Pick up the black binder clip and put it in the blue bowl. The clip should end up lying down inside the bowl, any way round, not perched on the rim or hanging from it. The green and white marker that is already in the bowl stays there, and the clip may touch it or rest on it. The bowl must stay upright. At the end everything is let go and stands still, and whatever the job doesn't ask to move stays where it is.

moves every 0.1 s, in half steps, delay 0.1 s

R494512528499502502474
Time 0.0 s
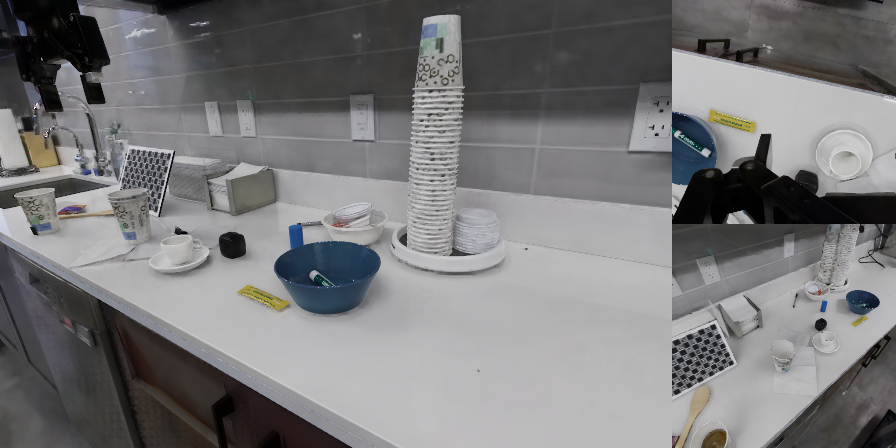C520 R412505383507600493408509538087e353438281

R489524553499506502474
R488526559499506504477
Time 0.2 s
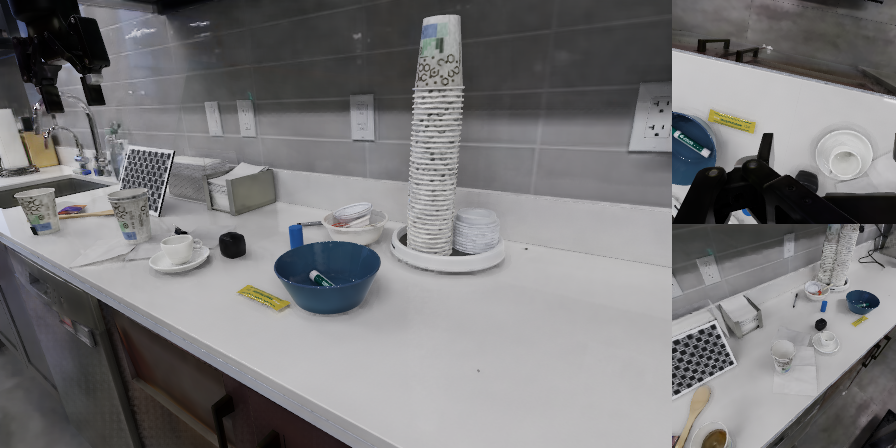C520 R411507385507600493408509538071e354438283

R485530577497508503486
R484530589498510506495
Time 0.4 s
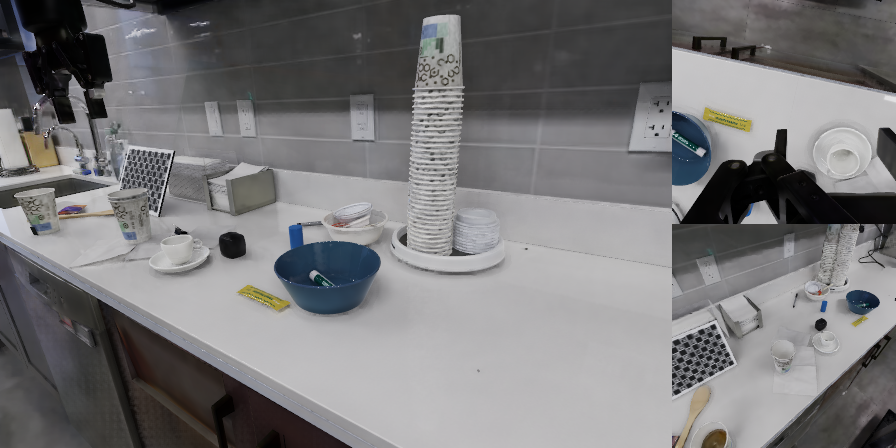C520 R411510389507599492408509539062e356437286

R483530599498510506500
R481532605498510506500
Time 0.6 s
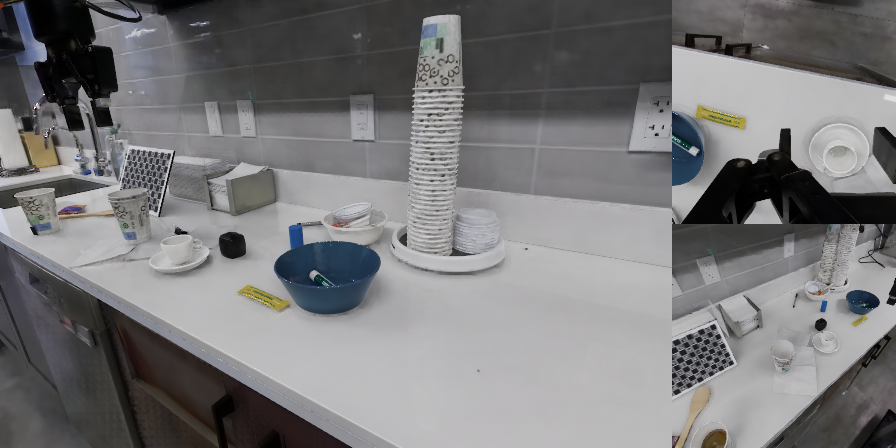C520 R410512394506599492409509540062e358436290

R481532607498512508500
R480532609498512508500
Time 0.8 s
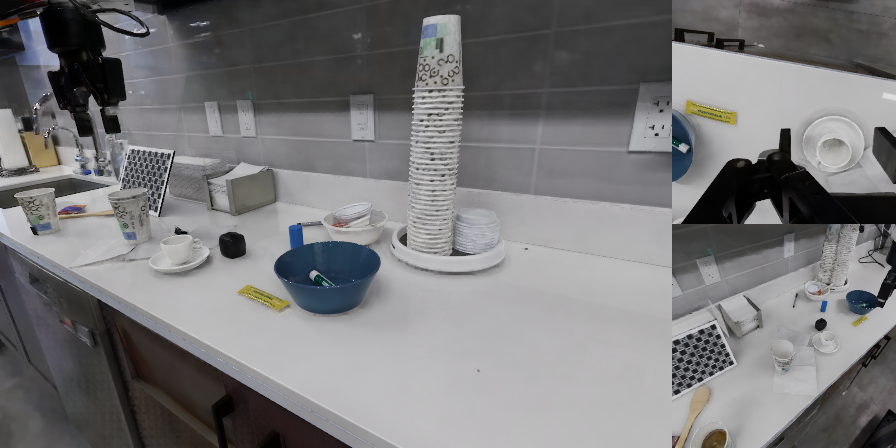C520 R408515400505599491410508542062e361435296

R480532609498512508500
R480532611498512508500
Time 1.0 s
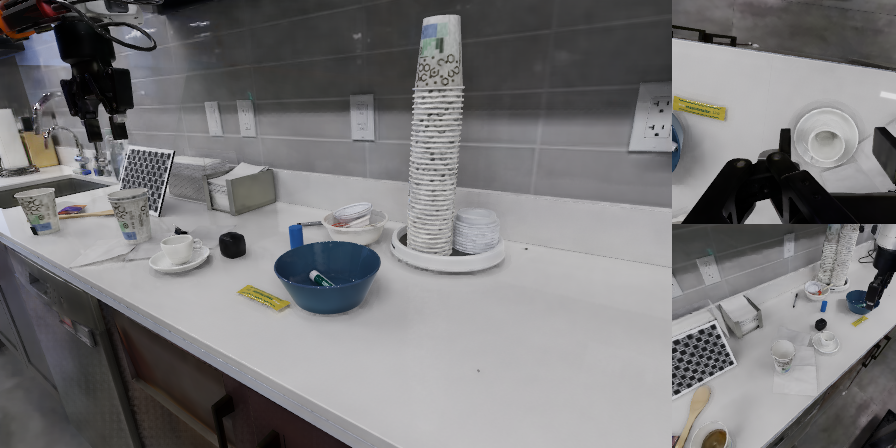C520 R407518407503599490410507544062e364434302

R480532611498512508500
R480532611498512508500
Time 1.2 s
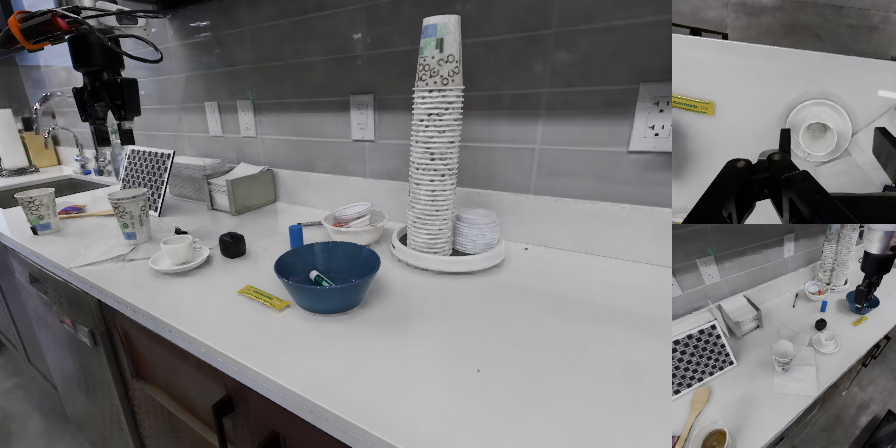C520 R406521413502599489411507546062e368434308

R482532611498512506500
R482534611498512506500
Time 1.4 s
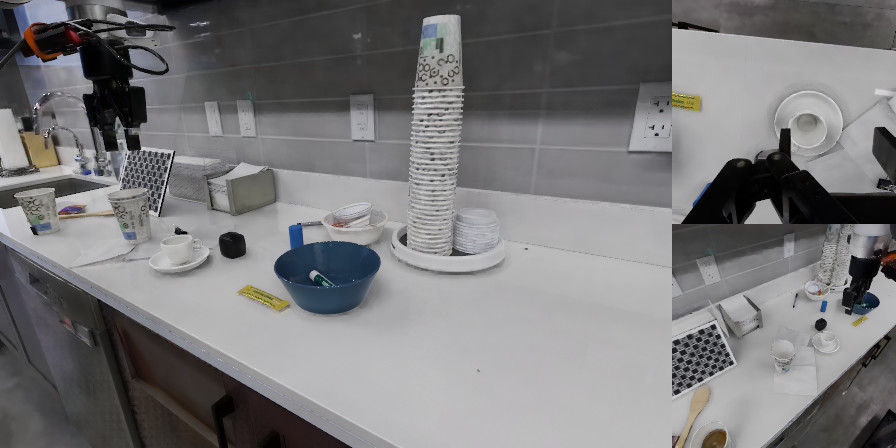C520 R404524420500599489412505548062e371435315

R484534610498512506500
R486534610496512505500
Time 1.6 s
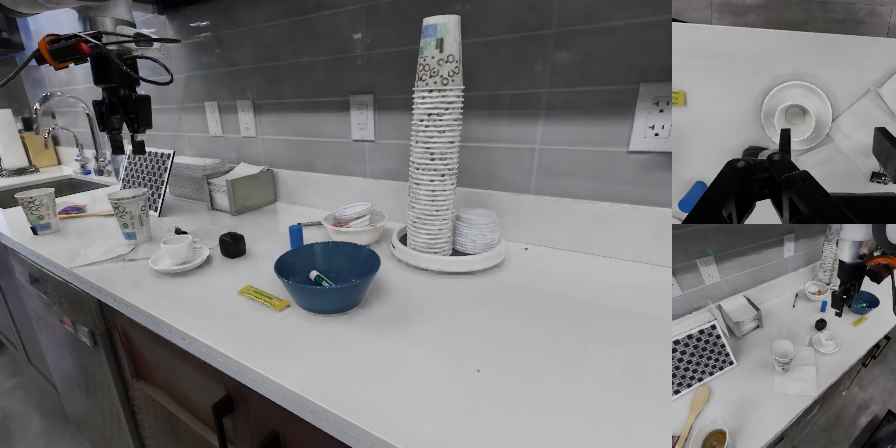C520 R403527427498599488413504550062e374437321

R489534609497512503500
R489534609497512503500
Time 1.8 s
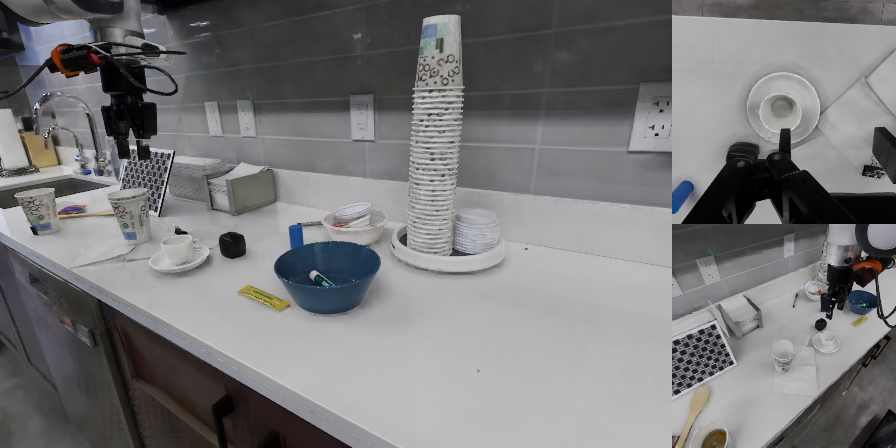C520 R401531435495599488415502552062e378439329

R489536609496510501500
R491536607496510501500
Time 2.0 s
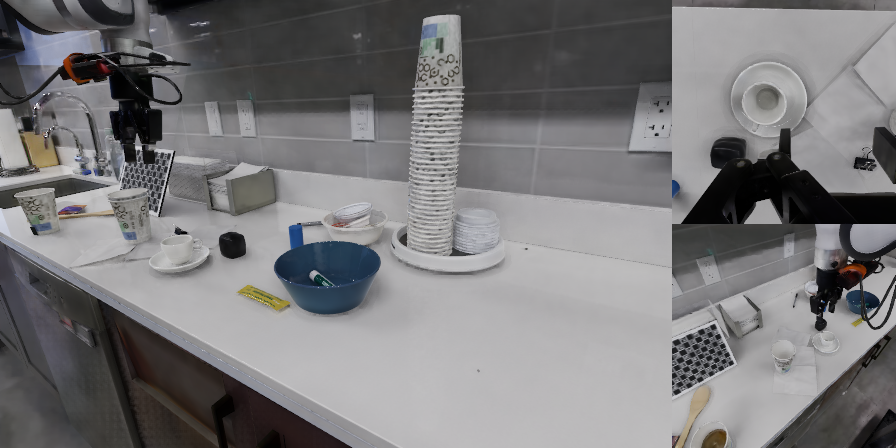C520 R400534441494599488416501554062e380441334

R490538603496510501500
R491542599493510502500
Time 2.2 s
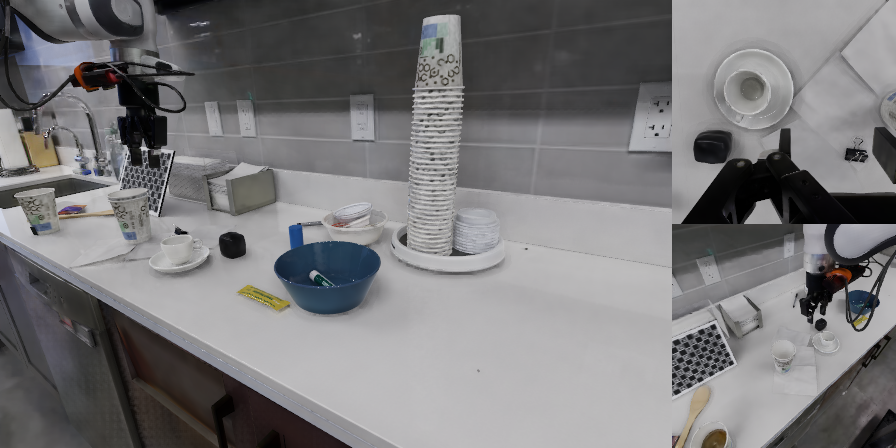C520 R398538449492599488417500556062e383446342

R492544595493510502500
R493552592493512502500
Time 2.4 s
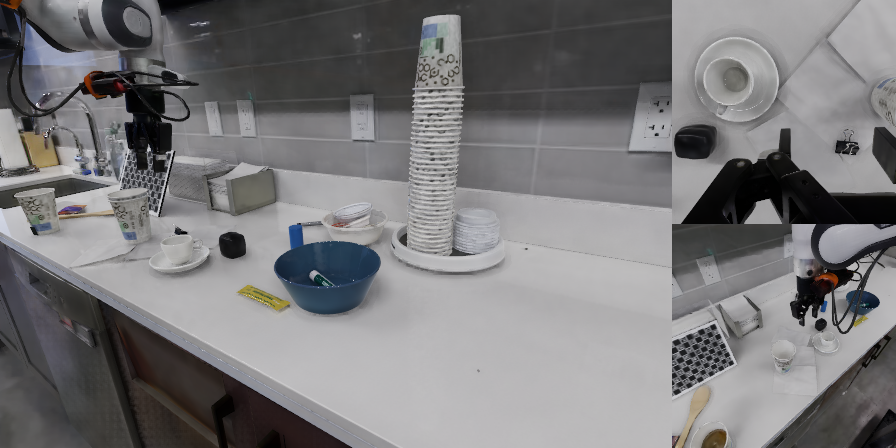C520 R397541454491599488418500557062e384449346

R494558588494512500500
R496562584494510500500
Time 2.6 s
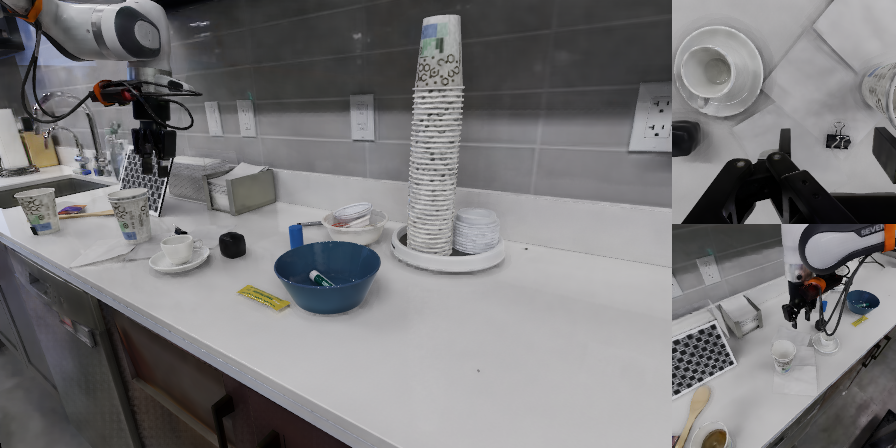C520 R396545460489599487419499559062e386454352

R497570572494510500500
R499570562494510500500
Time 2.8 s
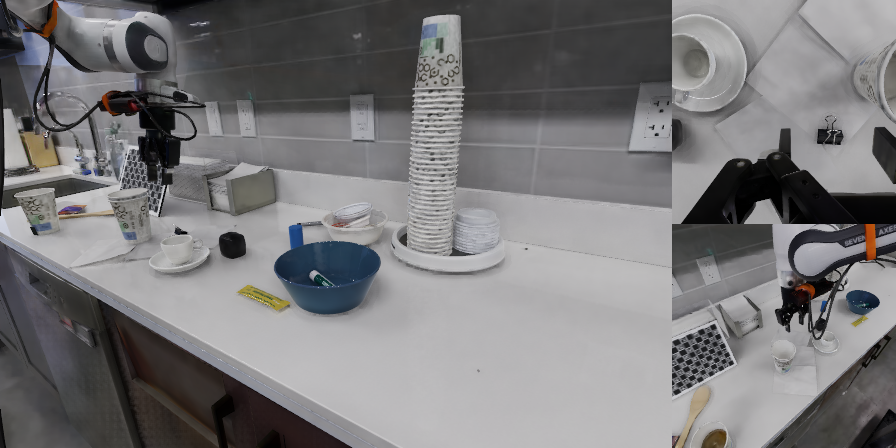C520 R395551465488598487420498561062e387459357

R503566551494510500500
R507552541494508498500
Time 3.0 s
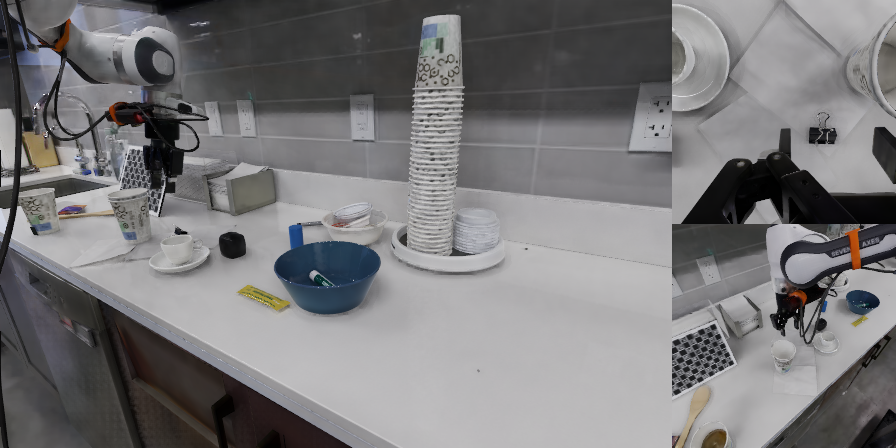C520 R394557468486598486422498562062e388464362

R508542531497508497500
R508534523497506495500
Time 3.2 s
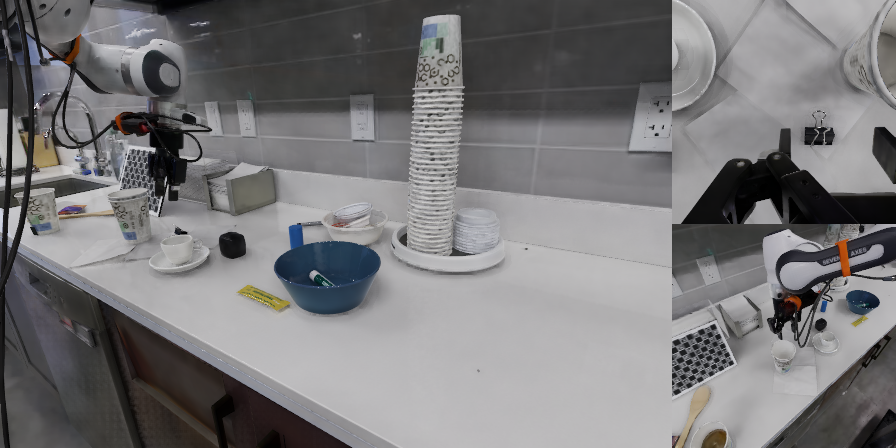C520 R394561470485598485423498563062e389467364

R510526517497504495500
R510522517500504494500
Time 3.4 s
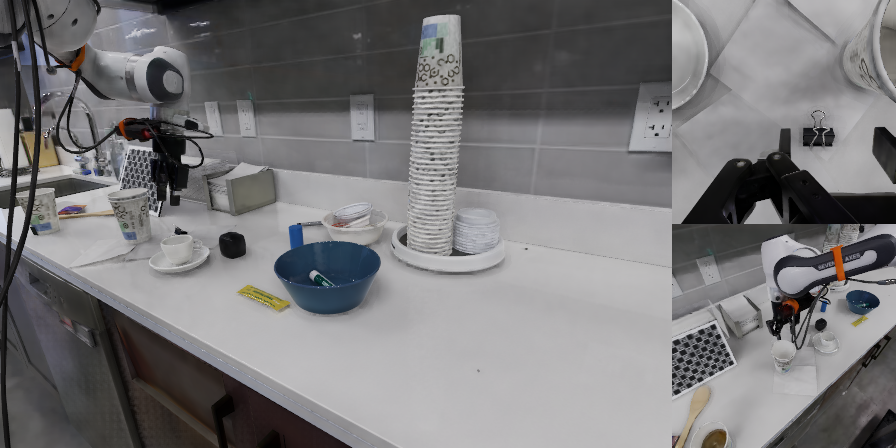C520 R394564470484597484423498564062e389469366

R510518515500504494500
R510516515500504494500
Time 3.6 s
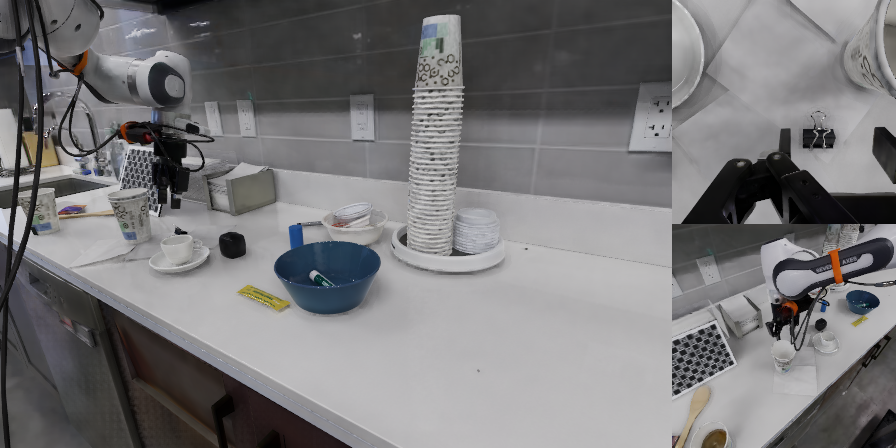C520 R394566471484597484423498564062e389470366

R510516515500504494500
R510516515500504494500
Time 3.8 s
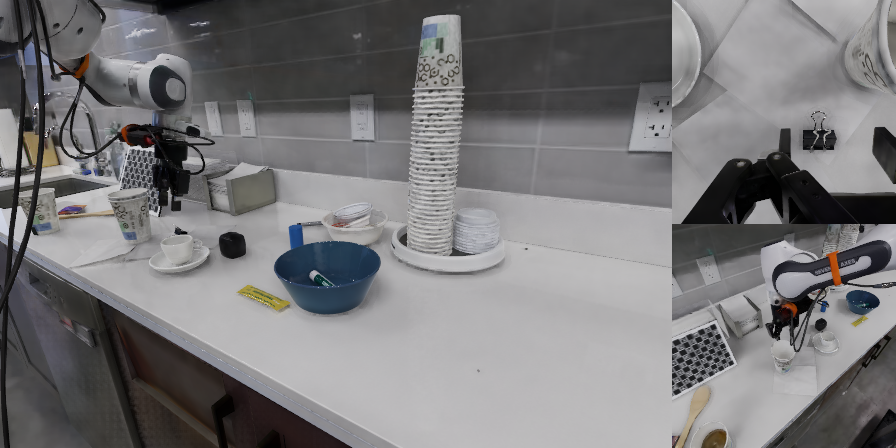C520 R394567471484597484424498565062e389471367

R510514515502502494500
R511510513502502494500
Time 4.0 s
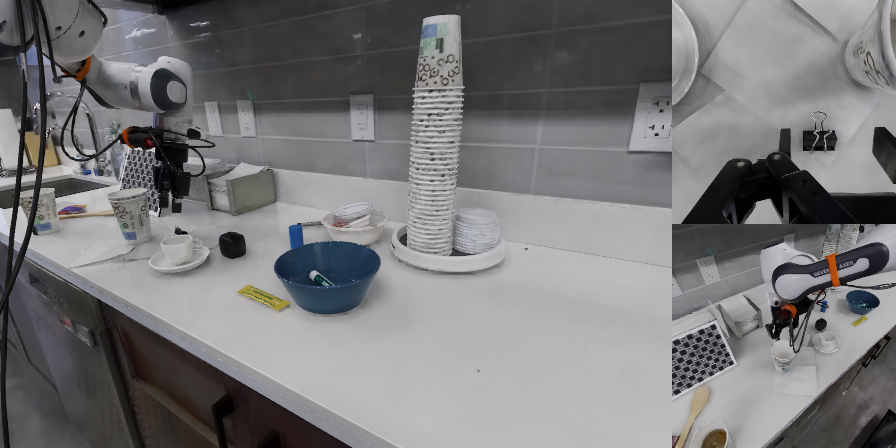C520 R394569471484597484424498565062e390472367

R509504513502502494500
R509500511500502494500
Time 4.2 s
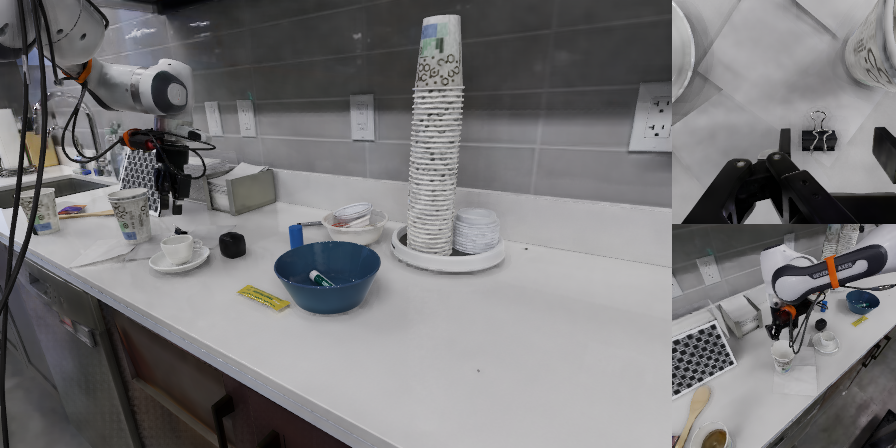C520 R394569471484597484424498565062e390472368

R509498511500502494500
R509496511500502494500
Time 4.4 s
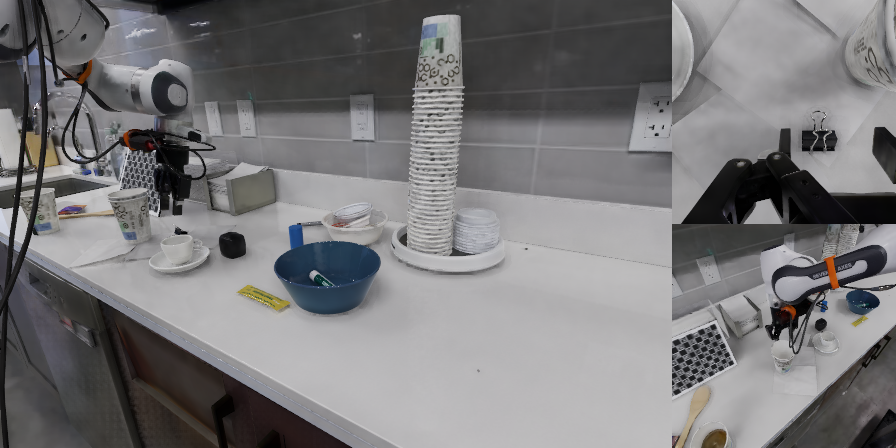C520 R394569471484597484424498565062e390472368

R510498509500502494500
R509498507
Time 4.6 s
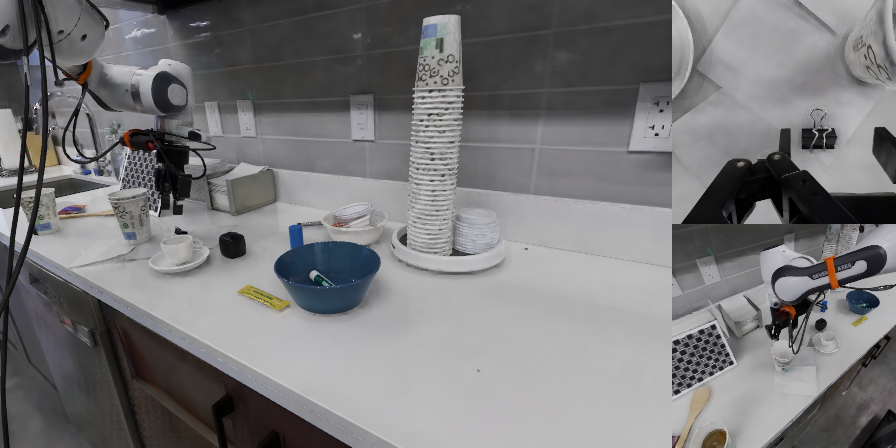C520 R394569472485598484424499565062e389472368

R505498504
hold
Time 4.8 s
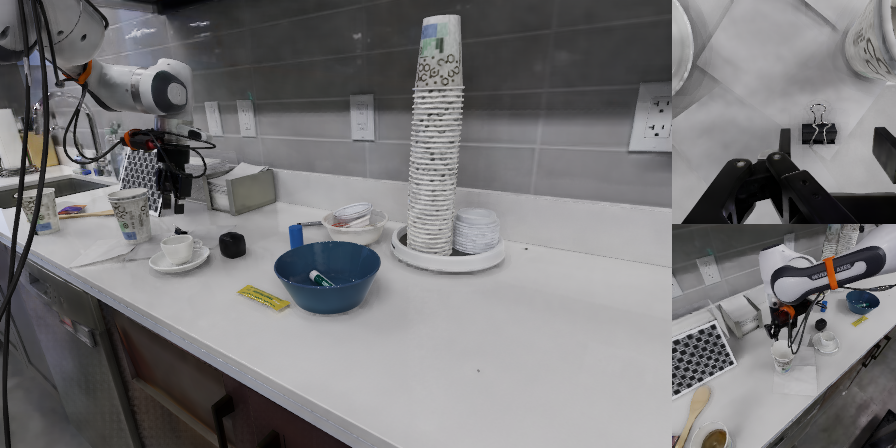C520 R395569473486598485424500565062e389473368

hold
R501498496
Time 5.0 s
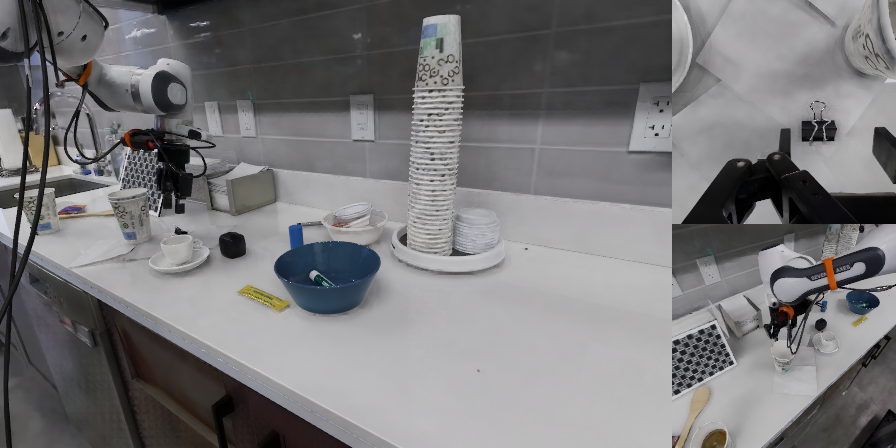C520 R395569473486598485424500566062e389473368

R501498496
hold
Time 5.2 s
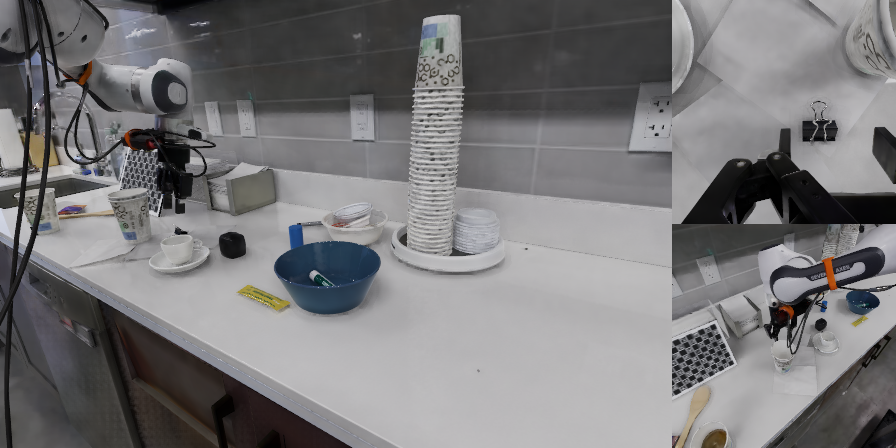C520 R395569473486598484424500566062e389473368

hold
hold
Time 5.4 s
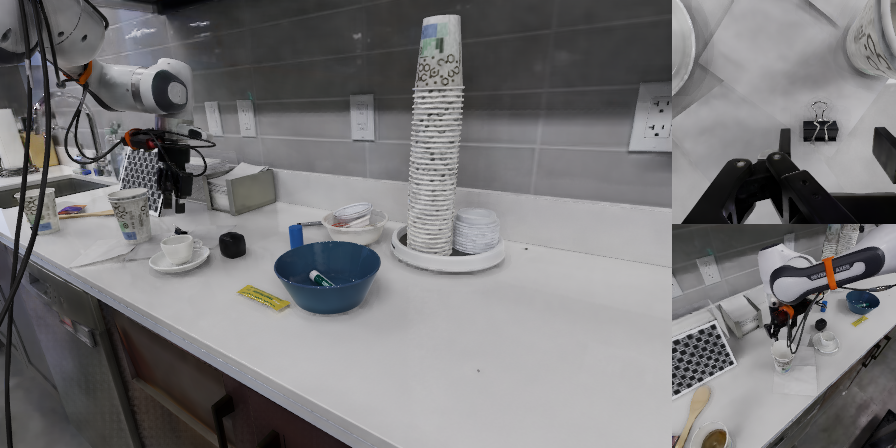C520 R395569473486598484424500566062e389473369

hold
R501524502
R503542505
R504552507
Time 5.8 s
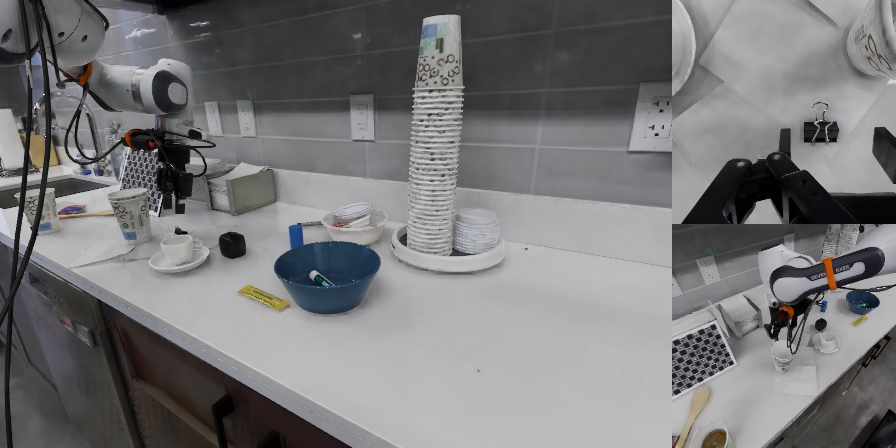C520 R395570472486598483424501566062e389474369

R506554510
R505548514
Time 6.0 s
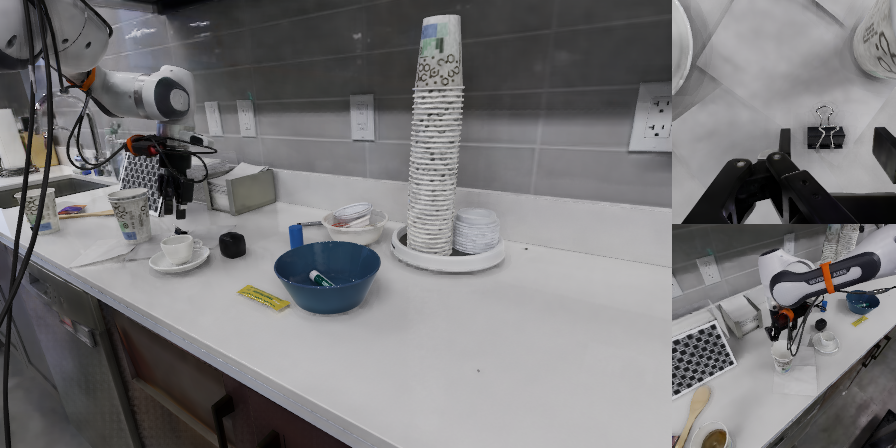C520 R395575472486597482425501566062e390475370

R503538513
R503530513
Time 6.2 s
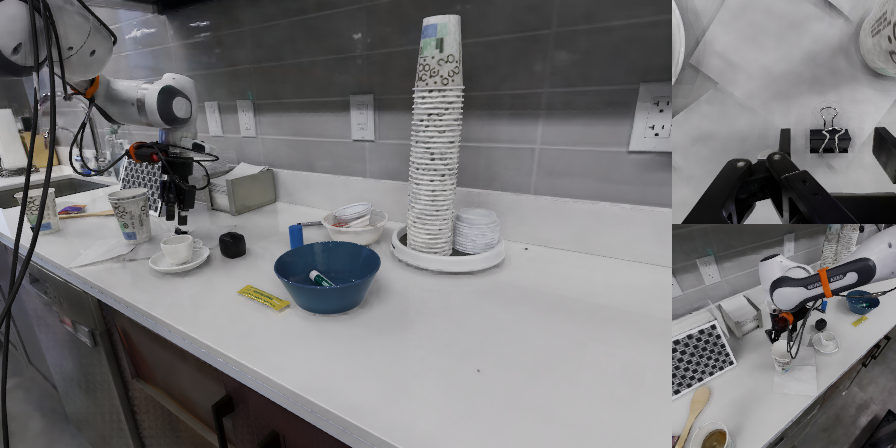C520 R396578472486597482425501566062e390477371

R503522513
R503520513506500500495
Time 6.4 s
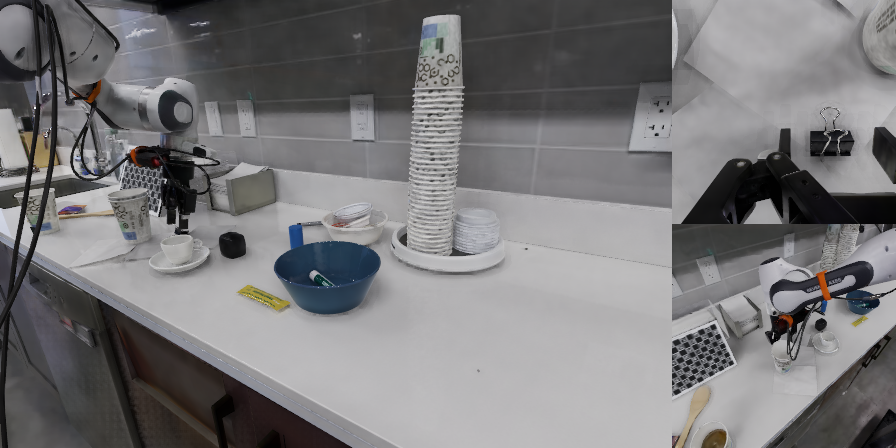C520 R396580472486597482425501566061e390478371

R503520513506500500495
R501522511
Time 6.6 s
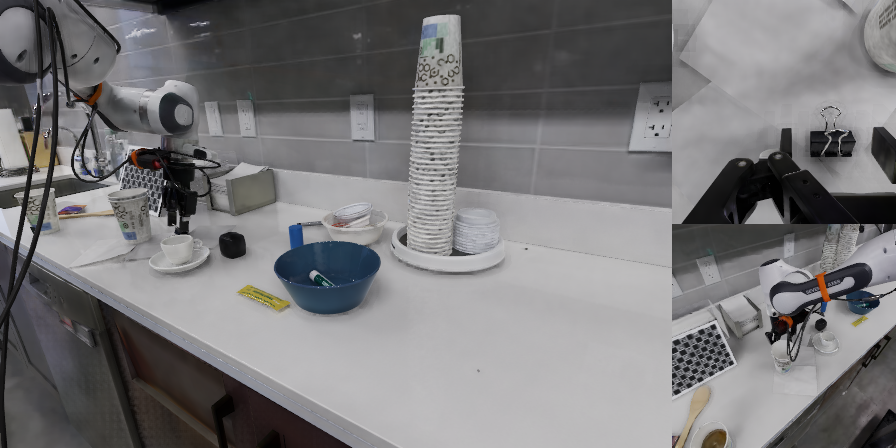C520 R396581473486597482425501566057e390478371

R502520509
R500516508504500499491
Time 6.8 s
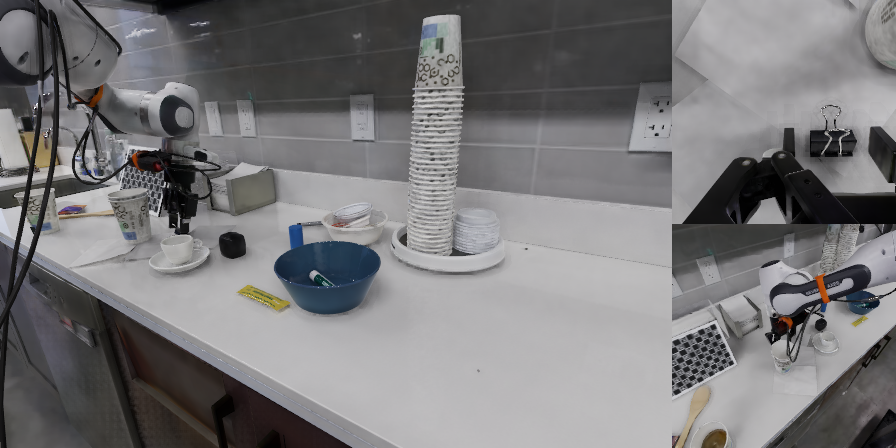C520 R396582473486597483425501566057e390479372

R500510506504500499491
R500506508504500499494
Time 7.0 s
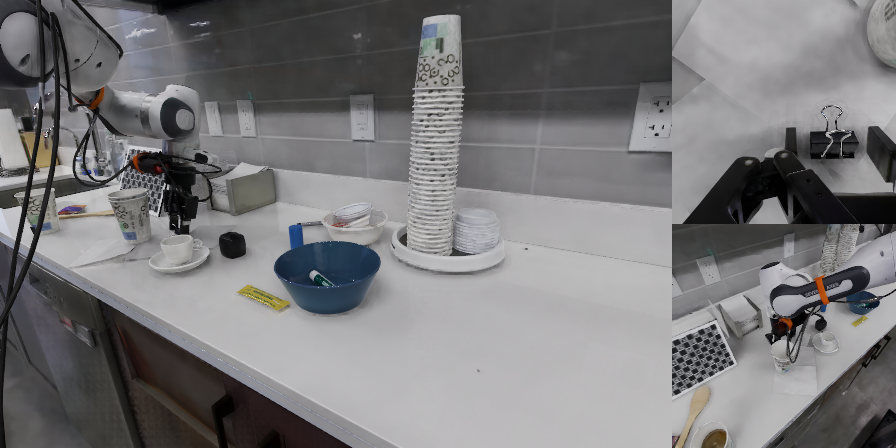C520 R396583473486597483425501566048e390479372

R500502508
R500502508
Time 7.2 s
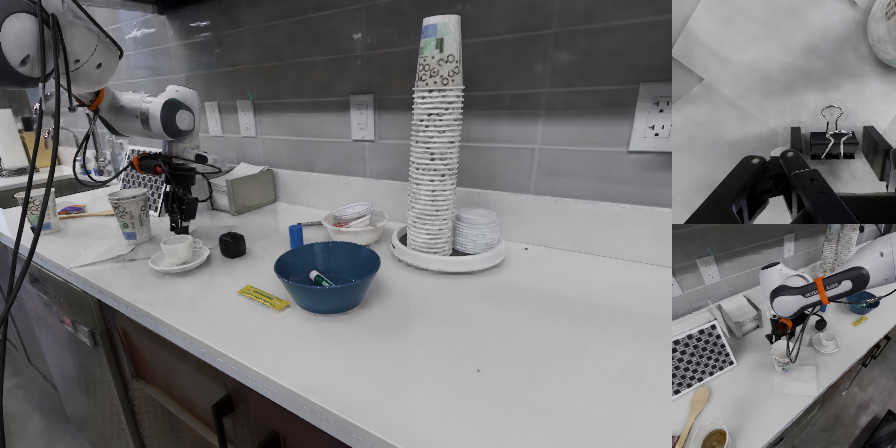C520 R396583473486597483425501566048e390479372

R500502506
R501502504
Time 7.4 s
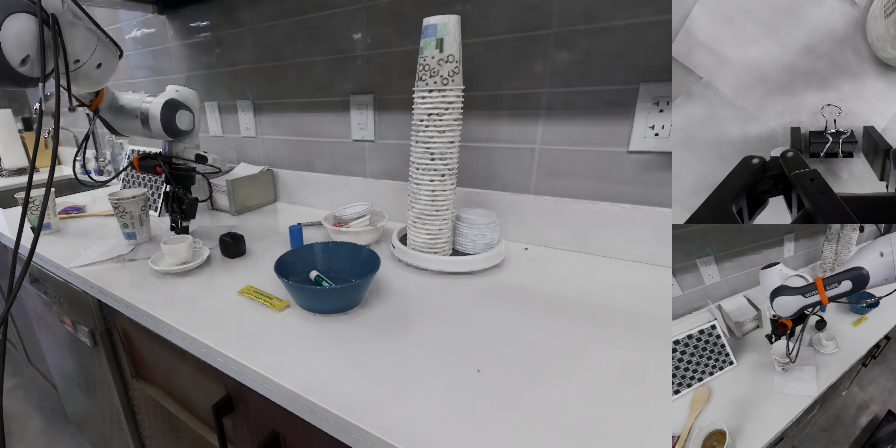C520 R396583474486598484425500566048e390479372

hold
hold
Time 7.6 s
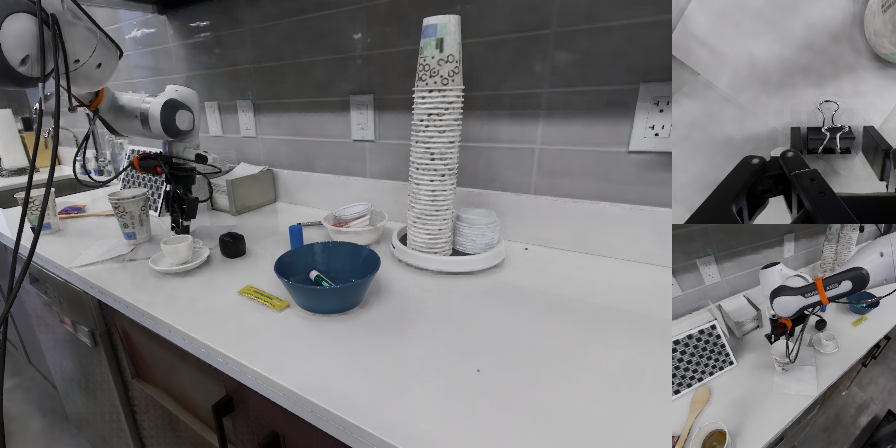C520 R396583474486598484425500566048e390479372

R499502496
R499502496500498500460
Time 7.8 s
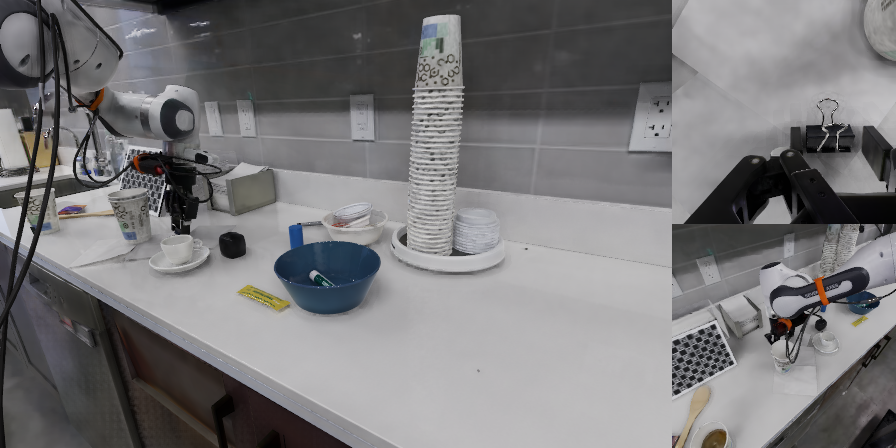C520 R396584474486598485425500566046e390479372

R499500496500498500460
R499498496500498500460
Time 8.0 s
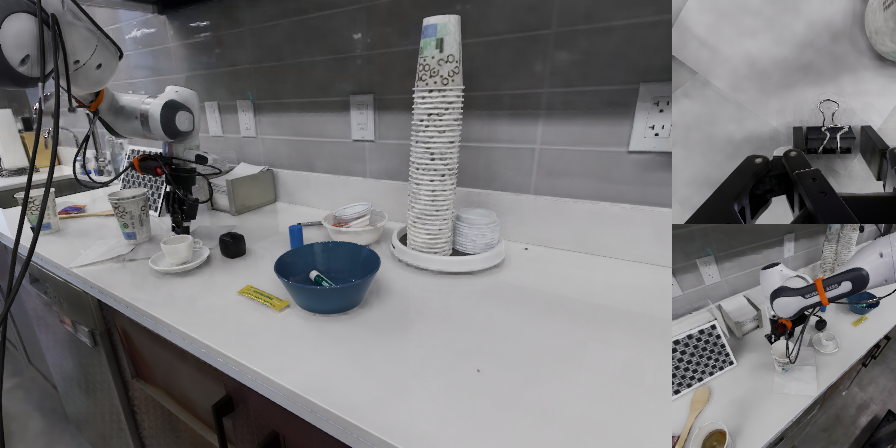C520 R396584474486598485425500566035e390479372

R499498496500498500465
R499500496500498500468
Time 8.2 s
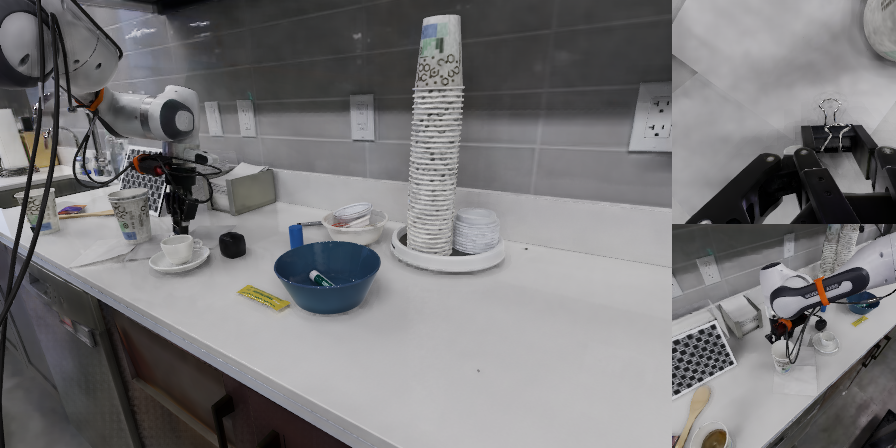C520 R396584474486598485425500566032e390479372

R499500496500498500468
R499500496500498500468
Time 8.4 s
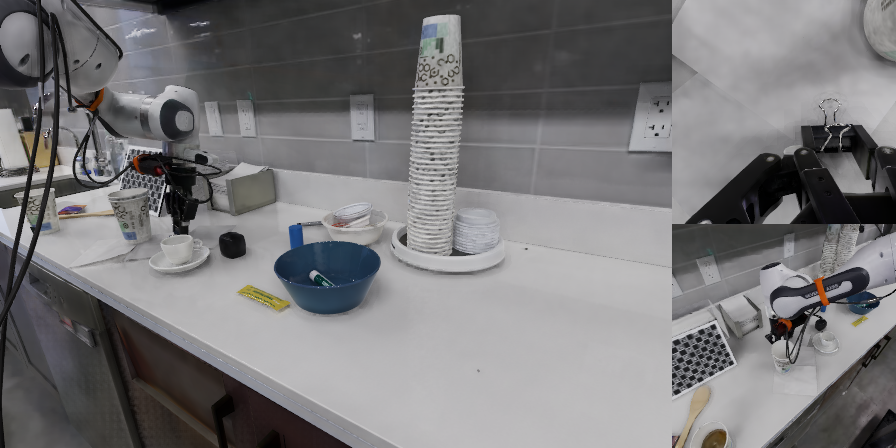C520 R396584474486598485425500566032e390479372

R499500496
R499500496
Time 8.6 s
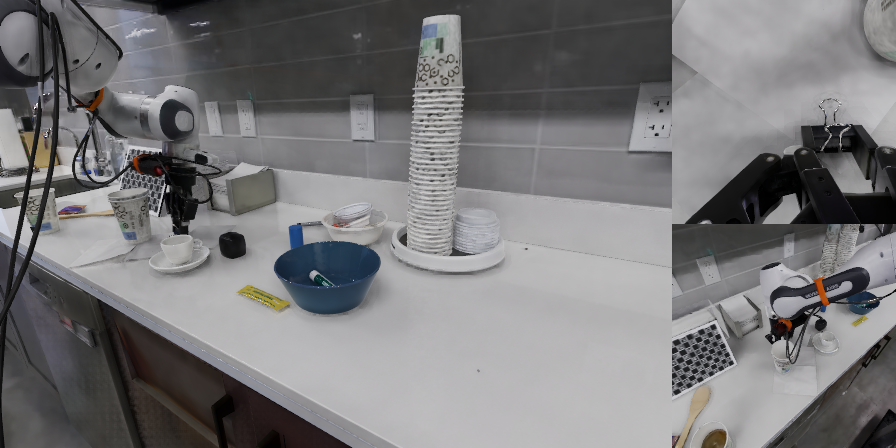C520 R396584474486598485425500566032e390479372

hold
hold
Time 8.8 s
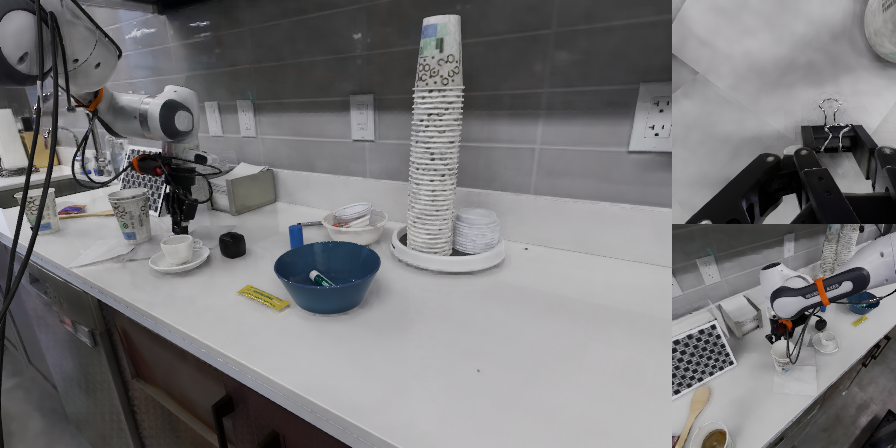C520 R396584474486598485425500566032e390479372

hold
hold
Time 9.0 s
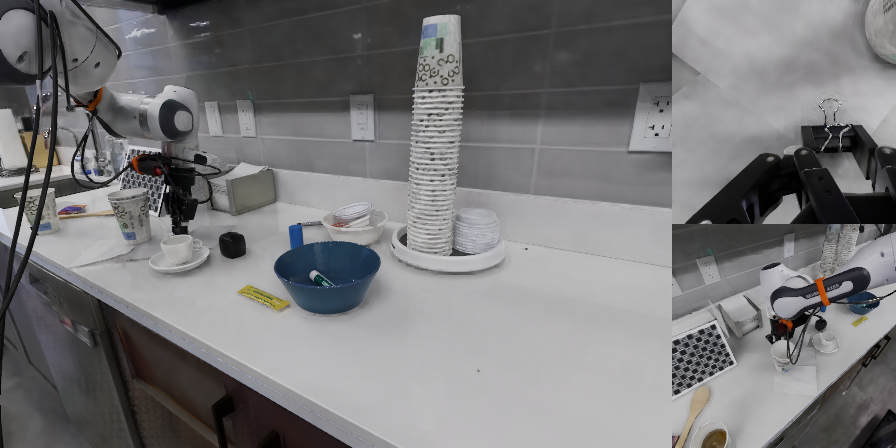C520 R396584474486598485425500566032e390478371

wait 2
R502462501
R502426499
R513382489498504499490
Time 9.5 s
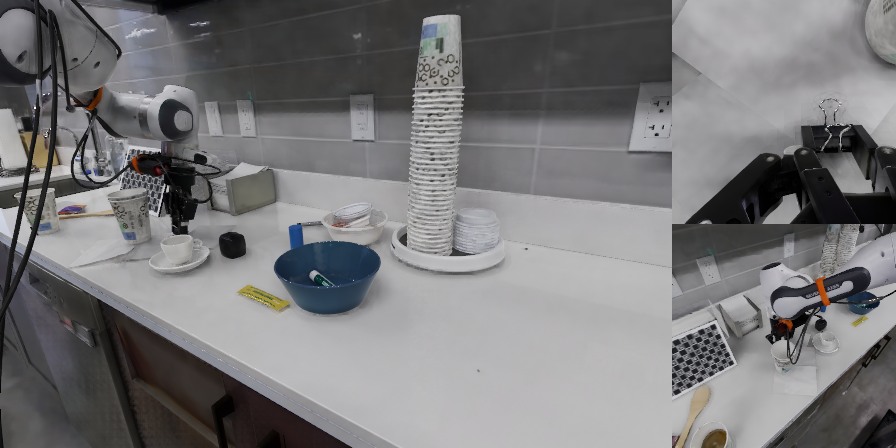C520 R396582474487598485425500566032e390477371

R521350477498506501490
R544348454498510501490
